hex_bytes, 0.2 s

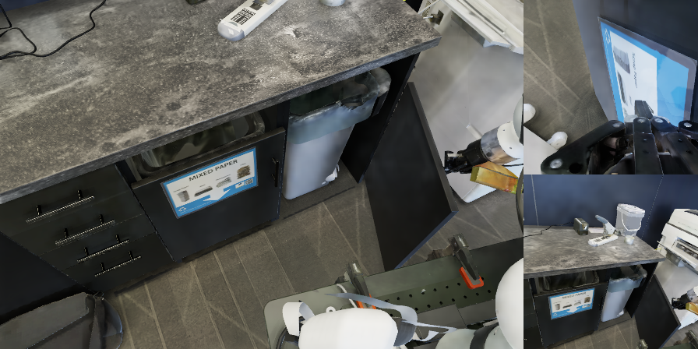R 527 911 565, -28 94 20, -94 -31 12, 0. Camera 685, 0 85 52, 100 0 0

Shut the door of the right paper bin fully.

84C92984A7E77D3848FF4
